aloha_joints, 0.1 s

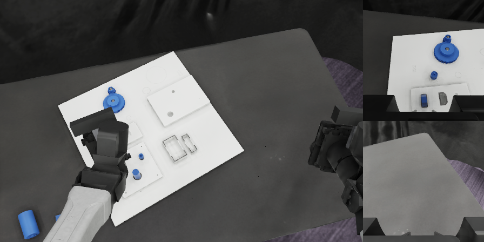R joints -23 64 46 -22 2 1, 286 -377 130, 69 -33 -65, -43 -90 1, 37. L joints -25 112 72 -6 -25 -23, 459 95 43, 75 11 -65, 14 -99 -1, 24. Camera 159 -2 780, 40 -13 -91, -29 -96 1
[-0.444, 1.956, 1.265, -0.111, -0.439, -0.399, 0.32, -0.405, 1.111, 0.794, -0.382, 0.032, 0.020, 0.50]

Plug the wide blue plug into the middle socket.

[-0.364, 1.620, 0.961, 0.088, -0.312, -0.210, 0.31, -0.405, 1.111, 0.794, -0.382, 0.032, 0.020, 0.51]
